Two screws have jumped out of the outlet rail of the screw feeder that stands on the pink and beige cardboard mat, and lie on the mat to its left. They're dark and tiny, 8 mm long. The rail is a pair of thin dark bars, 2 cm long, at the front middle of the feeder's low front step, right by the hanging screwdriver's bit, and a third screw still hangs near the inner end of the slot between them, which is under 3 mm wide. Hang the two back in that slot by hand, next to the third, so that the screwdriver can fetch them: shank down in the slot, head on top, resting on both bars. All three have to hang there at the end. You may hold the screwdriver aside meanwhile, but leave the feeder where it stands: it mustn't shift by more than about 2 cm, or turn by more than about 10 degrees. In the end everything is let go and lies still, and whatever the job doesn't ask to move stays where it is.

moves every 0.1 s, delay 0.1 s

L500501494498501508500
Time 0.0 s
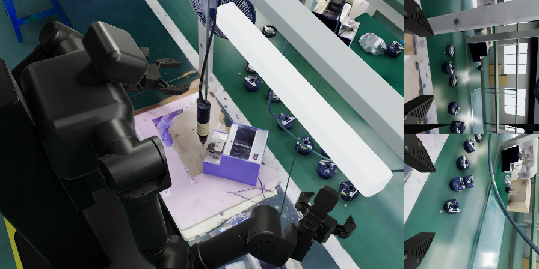C555 R597769377551558564579500438108e484758333 L494772508592527529530501405108e354748459

L500501487496502515500
L502494484497503516500e507508530
L502495484497502517500e520518534
L502496485498503517500
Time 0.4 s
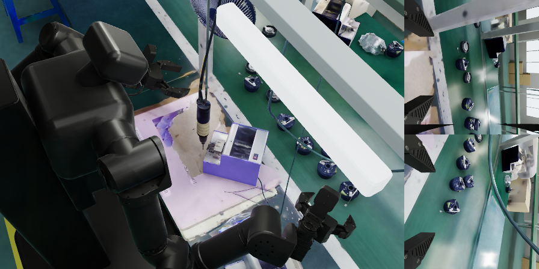C555 R597769377551558564579500438108e484758333 L493776503584548525528501404108e358751465

L504494486498503516500
L505496489498502515500
L505494491497502515500
L505495499499500509500e538500565
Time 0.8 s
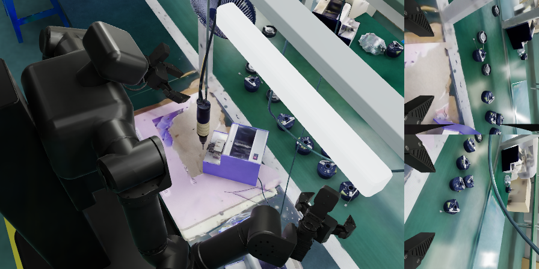C555 R597769377551558564579500438108e484758333 L492778495572567519524502403108e376763472

L498502499497500516500e527480591
L496504496496500521500e530463610
L492510494494501527500e538451615
L487519495494500533500e544436614
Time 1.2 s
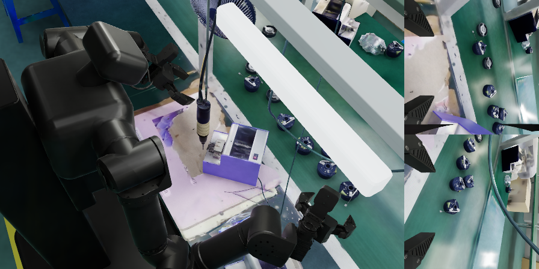C555 R597769377551558564579500438108e484758333 L496776490568572516520502402108e385762491

L484525498496500536500e549426601
L486525501498500533500e551430575
L492519499499500525500e546446545
L499512498500501517500
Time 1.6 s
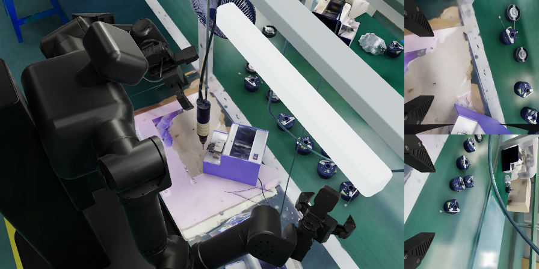C555 R597769377551558564579500438108e484758333 L493782485534594506517500402108e402739526

L501508496499502512500
L501504498499501506500
L501504498500500505500
L500505495499500507500e516487505
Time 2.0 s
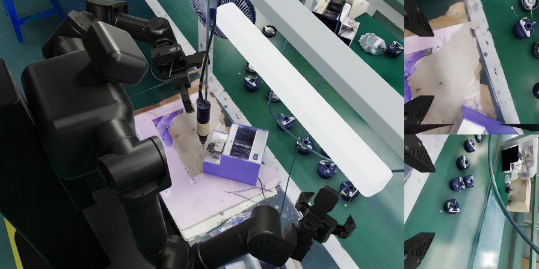C555 R597769377551558564579500438108e484758333 L492785484519598504516501401108e413730532

L501505495499501507500
L501505496499501507500
L500506496498501507500
L501503499499500504500
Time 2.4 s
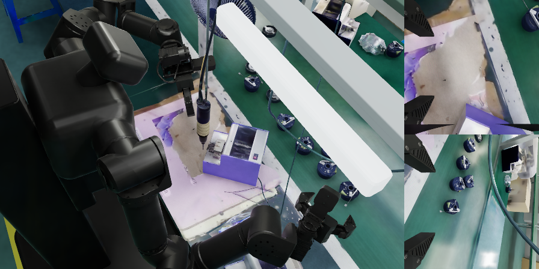C555 R597769377551558564579500438108e484758333 L492787481509600501515500401108e419727533

Le505494502
Le502495502
hold
hold
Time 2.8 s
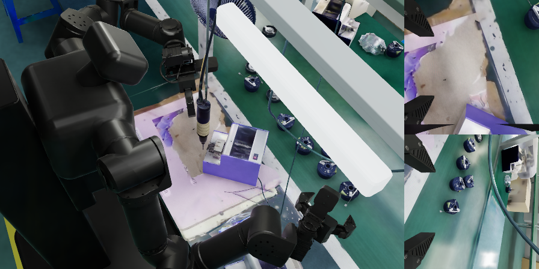C555 R597769377551558564579500438108e484758333 L492788481507600501515500401108e421725533

hold
L504507494500497501460
L507513488500493501460
L508519484500492502460
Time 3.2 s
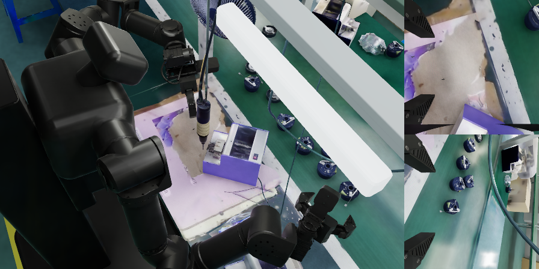C555 R597769377551558564579500438108e484758333 L494789480507600501518500402098e423726532

L506520485499492502460e513500497
L505516488499494501460e512494500
L504513494501495501460
L503511494500496501465
